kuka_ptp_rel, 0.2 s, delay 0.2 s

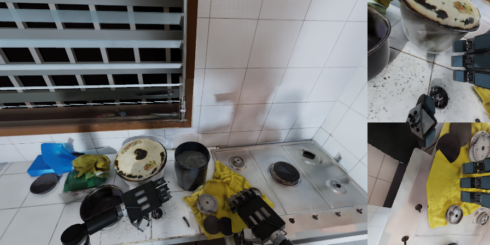R joints 65 -65 -97 -96 43 -11 -43, 342 -243 61, -3 -17 -98, -98 21 -1, 87, tips -112 -50 140, -139 -147 132, -115 -169 136, -89 -188 130. L joints -65 -94 -111 100 -90 -56 -42, 418 138 68, 33 30 -89, 91 -36 22, 67, tips -110 58 136, -127 135 137, -100 152 137, -75 171 129. Torso joints 137. Base. Camera 39 2 823, 79 0 -61, 1 -100 1

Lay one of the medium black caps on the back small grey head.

R: PTP_REL {A1 1.27, A2 0.41, A3 -1.95, A4 1.65, A5 -0.74, A6 -2.28, A7 0.97}
R: GRIP(85.3)
L: GRIP(65.6)
